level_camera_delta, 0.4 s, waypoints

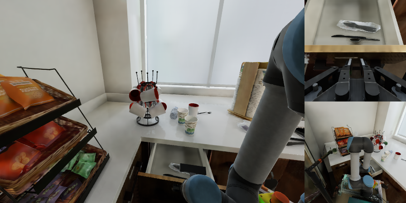R 152 543 362, 10 82 56, 98 1 -18, 18. Camera 504, 0 34 94, 100 0 0

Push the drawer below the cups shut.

R506517512500500500500
